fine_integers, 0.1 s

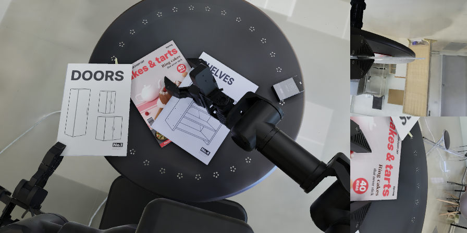R 498 121 14, 45 68 -57, 83 -56 -2, 86. L 168 380 61, 96 -20 -17, 18 4 98, 4. Camera 154 34 1048, 19 5 -98, 26 -97 0
49779,12123,1401,-21682,-11361,-11149,8589,16820,37956,6143,13836,12116,9342,393

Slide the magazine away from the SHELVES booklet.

47071,12889,1099,-21363,-11729,-10867,8498,20765,38087,6985,13661,11897,9462,0
